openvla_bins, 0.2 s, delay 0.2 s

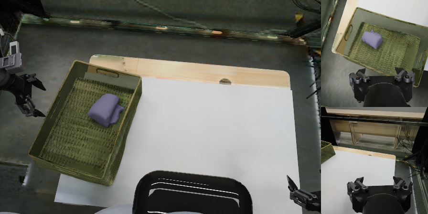R 382 178 907, -11 -46 88, 99 -15 5, 90. L -358 -13 1054, 29 36 89, 13 90 -41, 90. Camera 1130, 0 -45 -89

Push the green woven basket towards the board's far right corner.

128 128 128 128 128 128 255 122 121 135 126 132 141 255
